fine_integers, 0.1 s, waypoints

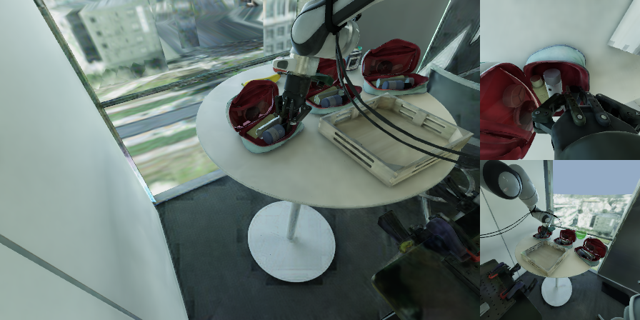R 657 188 34, -16 33 -93, -97 -22 9, 26. Camera 146 562 500, 67 -26 -70, -43 -90 -8
65668,18824,3398,-22797,18551,5036,2588

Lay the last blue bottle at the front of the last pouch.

65729,18552,3042,-23093,18700,4828,3840
